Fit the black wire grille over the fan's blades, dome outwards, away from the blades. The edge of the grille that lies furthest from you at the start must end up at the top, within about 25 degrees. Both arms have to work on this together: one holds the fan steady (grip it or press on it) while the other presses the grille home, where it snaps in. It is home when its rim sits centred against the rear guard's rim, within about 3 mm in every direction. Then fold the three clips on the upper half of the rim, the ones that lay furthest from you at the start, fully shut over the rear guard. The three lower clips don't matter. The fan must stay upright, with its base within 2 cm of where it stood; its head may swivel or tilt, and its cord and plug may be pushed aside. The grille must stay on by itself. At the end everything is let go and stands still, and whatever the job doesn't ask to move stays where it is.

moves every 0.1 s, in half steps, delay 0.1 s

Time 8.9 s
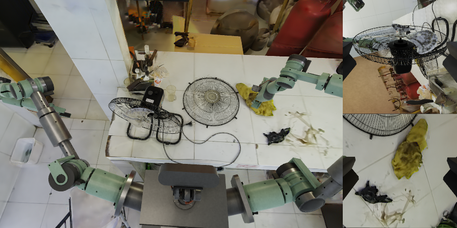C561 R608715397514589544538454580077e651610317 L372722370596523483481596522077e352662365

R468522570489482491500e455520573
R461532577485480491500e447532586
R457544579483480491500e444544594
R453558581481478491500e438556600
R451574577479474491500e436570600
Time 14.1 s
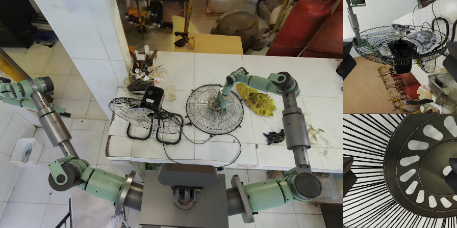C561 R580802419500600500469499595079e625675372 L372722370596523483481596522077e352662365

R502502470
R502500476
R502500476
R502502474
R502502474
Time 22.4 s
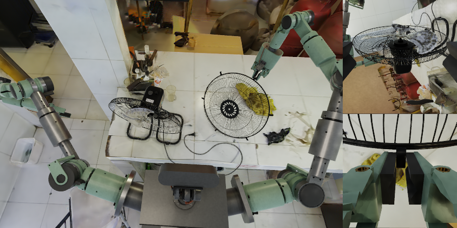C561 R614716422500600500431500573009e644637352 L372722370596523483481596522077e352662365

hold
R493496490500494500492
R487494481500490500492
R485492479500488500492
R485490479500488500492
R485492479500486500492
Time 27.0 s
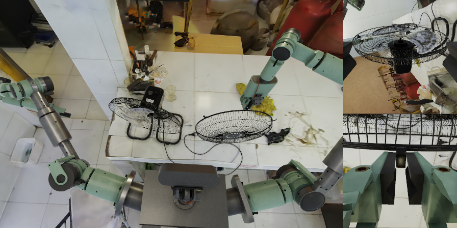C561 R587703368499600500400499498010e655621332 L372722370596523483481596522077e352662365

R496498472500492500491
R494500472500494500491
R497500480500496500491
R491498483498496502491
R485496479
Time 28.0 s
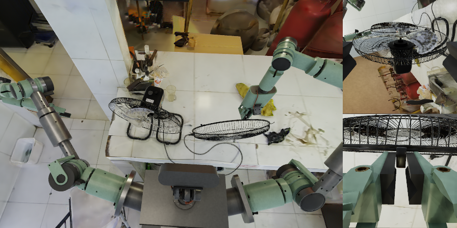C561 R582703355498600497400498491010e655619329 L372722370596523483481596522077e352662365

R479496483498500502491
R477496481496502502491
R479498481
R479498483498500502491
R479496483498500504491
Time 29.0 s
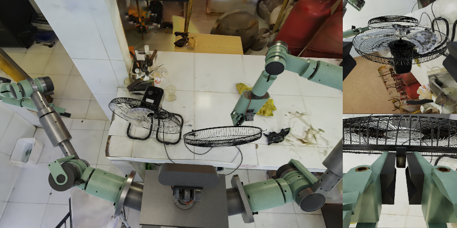C561 R571702346494600493401493492010e650617330 L372722370596523483481596522077e352662365

R479496483
R479498483498500502491
R477498483498500502491
R477496481496502502491
R477496481
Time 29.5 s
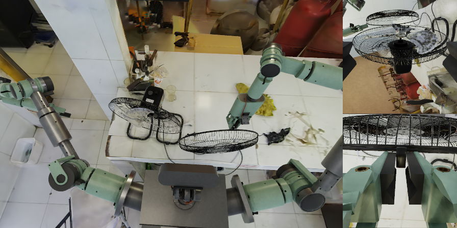C561 R566701342492599490401492493010e647616330 L372722370596523483481596522077e352662365

R477498483498500502491
R479498483498500504491
R477498485496502504491
R475496488e491508515
R475496488498500504491e493508516
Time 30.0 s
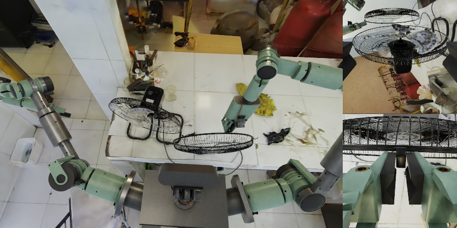C561 R560700338489599488401489494010e644615331 L372722370596523483481596522077e352662365

R475498488496500506491
R475498488496502504491
R479498489
R477500491498502504491
R474498494499504508491e499510514
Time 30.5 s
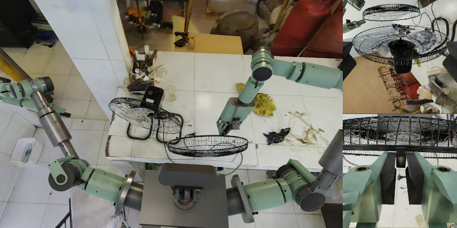C561 R554700335486598486401485495010e641616334 L372722370596523483481596522077e352662365

R472498496499502508491e497512516
R472500496498502506491
R472500494498504506491
R478498495
R478498499498502506491
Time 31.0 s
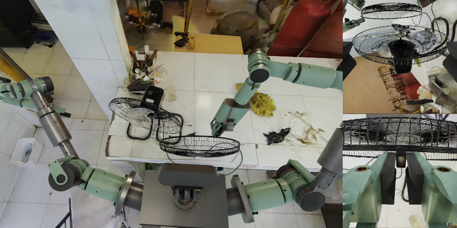C561 R547700333480597485402479498010e640618336 L372722370596523483481596522077e352662365

R472498500499502508491e499516518
R470498500499504508491e497516520
R472500502499504508491
R472500502499504508491
R474500502499502508491
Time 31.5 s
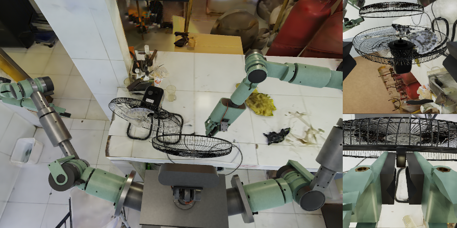C561 R540699333473595485404473502010e639620339 L372722370596523483481596522077e352662365

R472500502500502506491
R472500504500504506491
R472498504501504508491
R470498504501504508491
R470500504500504506491e491510515
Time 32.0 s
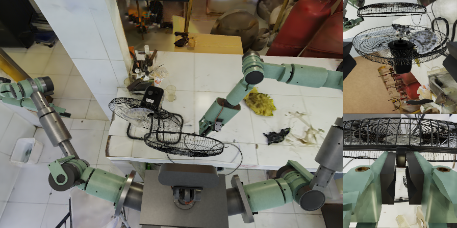C561 R532699334466593486406466505010e637620340 L372722370596523483481596522077e352662365

R472500504500504506491e491512515
R472500504500504506491
R472498506500504506491
R472500506500502506491
R470500506500504506491
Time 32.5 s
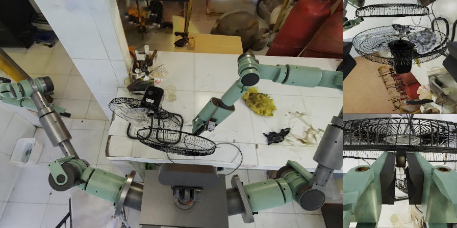C561 R524699336460591488408461508010e635622343 L372722370596523483481596522077e352662365

R470500506502504506491
R472498506502504506491
R474498506
R472500506502504504491
R472500508504504506491
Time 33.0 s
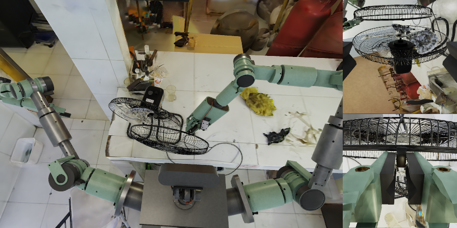C561 R518699337456589490410457511010e632621343 L372722370596523483481596522077e352662365

R472500508502504504491
R472500508502504504491
R472500506502504504491
R470498506502504504491
R472498508502504504491
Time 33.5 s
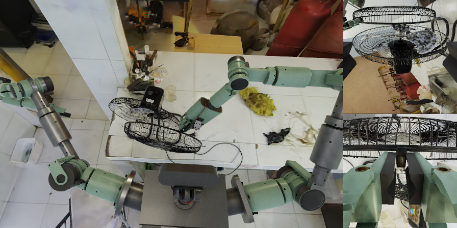C561 R510700339453588495412454513009e627620343 L372722370596523483481596522077e352662365

R472500508504504506491
R472500508504504506491
R472498508
R472500506502504504491
R472500506502504504491
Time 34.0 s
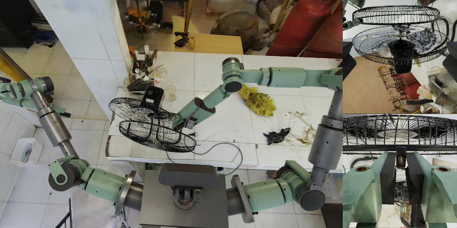C561 R503700341449586498415450515009e623619343 L372722370596523483481596522077e352662365

R472498508502504504491
R472500508502504504491
R474500508504504504491
R476500506502504504491
R476498506502502504491
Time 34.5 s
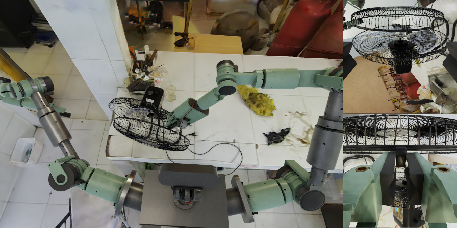C561 R496700343446584503417447517009e618618342 L372722370596523483481596522077e352662365

R480500505
R482500505502502504491
R484498503
R486498503502502502491
R486500503
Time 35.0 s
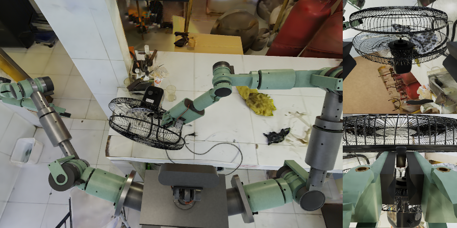C561 R492700344445583505419445517009e615617342 L372722370596523483481596522077e352662365

R486498505500502502491
R488498503
R490500503502502502491
R490500503
R490498503
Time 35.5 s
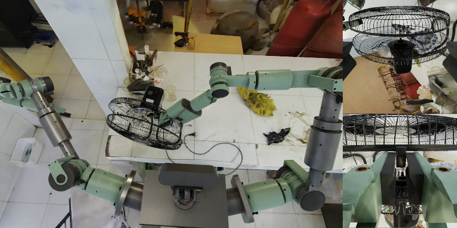C561 R489700345444582507419444518009e613617341 L372722370596523483481596522077e352662365

R492498503500502502491
R494498500
R494498500
R494500502
R494500502
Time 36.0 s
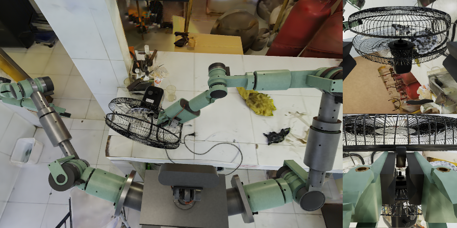C561 R487700346443582507420443519009e611617341 L372722370596523483481596522077e352662365

R494498500500502502491
R494498500
R494498500
R494500502
R494500502502500502491
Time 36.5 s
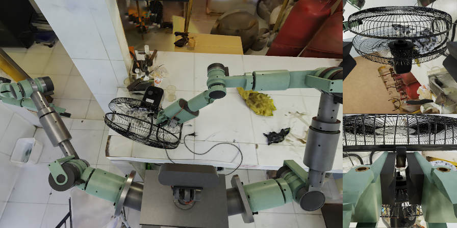C561 R486700346443582508421443520009e610616341 L372722370596523483481596522077e352662365

R494498500
R494498500
R494498502
R496498500
hold
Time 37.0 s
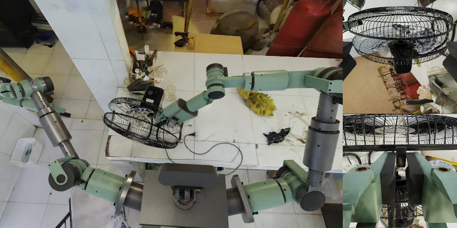C561 R485700346442581509421442519009e610617341 L372722370596523483481596522077e352662365

hold
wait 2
R503496512
R507492522
R510490523
R507490522
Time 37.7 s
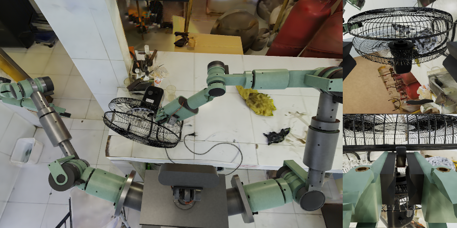C561 R486699349442581509421442519009e611617342 L372722370596523483481596522077e352662365

R507492520
R507494518
R505496512
R503496510
R503496512
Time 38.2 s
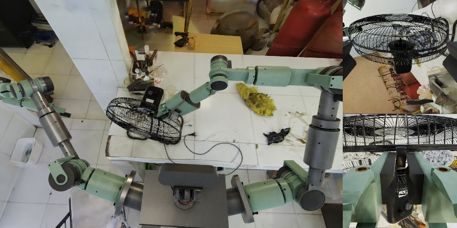C561 R488697354442581509421442519009e613619343 L372722370596523483481596522077e352662365

R505496514
R505496512
R503498510
R503498510
R503498510
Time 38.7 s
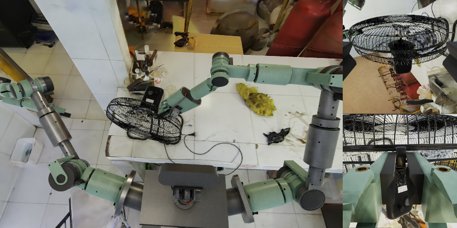C561 R489696357442581509421442519009e614620344 L372722370596523483481596522077e352662365

R503498508
R502498506
R502498506
R502498506
R500500502
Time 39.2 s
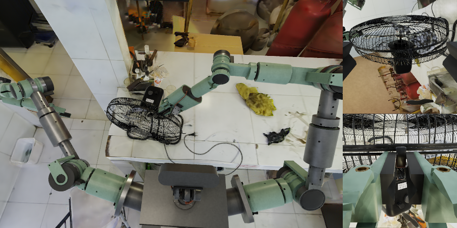C561 R489696359442581509421442519009e615621345 L372722370596523483481596522077e352662365

R498502502
R496504502
R496504500
R498504500
R498504502
